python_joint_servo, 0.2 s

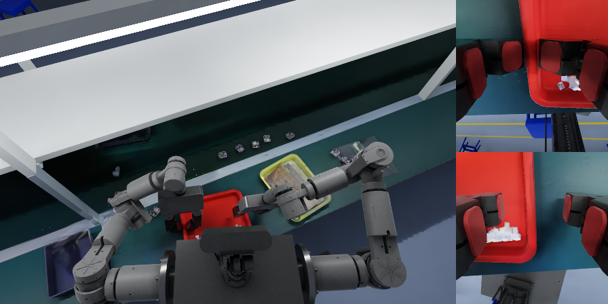R joints 9 85 -1 -114 -96 -79 -78, 333 -78 49, 18 19 -96, 15 -98 -17, 103. L joints -142 -91 153 -101 -67 124 -99, 274 220 22, -22 7 -97, 8 -99 -9, 3. Camera -115 13 1293, 53 -1 -85, -5 -100 -2
right.servo_j([0.149, 1.478, -0.014, -1.995, -1.682, -1.385, -1.354])
right.gripper.move(0.103)
left.servo_j([-2.470, -1.596, 2.666, -1.769, -1.172, 2.166, -1.730])
left.gripper.move(0.003)

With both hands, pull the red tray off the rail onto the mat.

right.servo_j([0.137, 1.484, -0.023, -1.985, -1.694, -1.376, -1.365])
right.gripper.move(0.091)
left.gripper.move(0.000)
